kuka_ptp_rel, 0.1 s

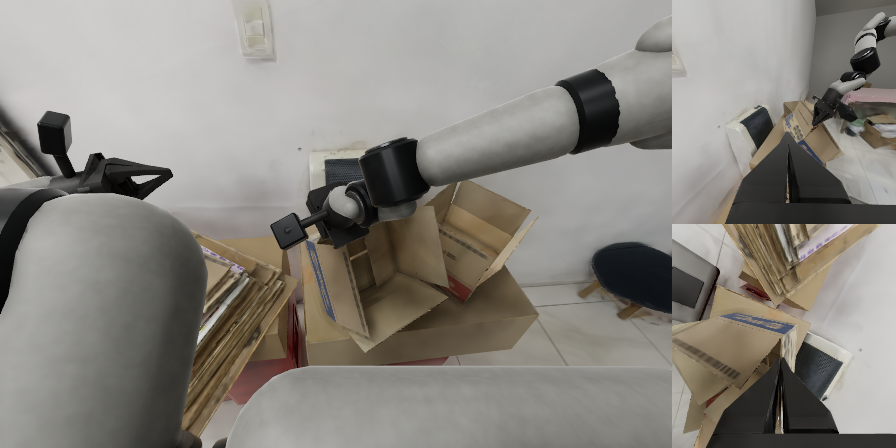R joints -92 26 -93 -118 22 43 -23, 420 78 274, 37 28 -89, 76 46 46, 2. L joints -26 104 -50 -103 97 -42 -81, 429 333 396, 40 -92 1, -92 -40 -1, 0. Torso joints 681. Base. Camera 64 60 647, 71 -1 -70, 0 -100 1

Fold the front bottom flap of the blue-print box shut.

R: PTP_REL {A1 0.54, A2 -1.73, A3 0.64, A4 2.92, A5 -0.14, A6 -0.46, A7 -1.71}
R: GRIP(0.0)
